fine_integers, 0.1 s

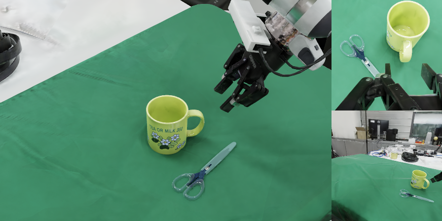R 481 -288 126, 34 49 -81, 83 -56 1, 51. Camera 1 319 813, 53 -50 -69, -68 -73 0
48066,-28798,12577,-24201,-12911,-8021,5099

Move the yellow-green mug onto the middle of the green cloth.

49386,-29333,11718,-23956,-12285,-8614,5138
